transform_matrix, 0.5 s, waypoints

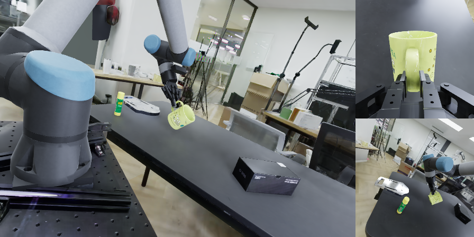R 503 307 119, 13 -63 -77, -95 -31 9, 16. Camera -49 -440 349, 59 75 -30, 80 -53 27
matrix: 0.294 -0.947 0.131 0.503 -0.713 -0.309 -0.629 0.307 0.636 0.091 -0.766 0.119; gripper: 0.016

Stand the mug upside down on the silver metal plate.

matrix: 0.385 -0.919 -0.090 0.514 -0.922 -0.378 -0.082 0.351 0.041 0.114 -0.993 0.155; gripper: 0.000
